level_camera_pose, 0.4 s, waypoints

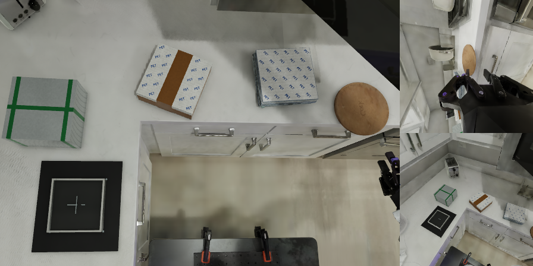R 631 937 152, -9 36 93, 7 93 -36, 46. Camera 990, 6 97 23, 100 -6 0
R658734288491536593507593464046

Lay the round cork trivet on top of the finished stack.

R655735286491537592504593463046
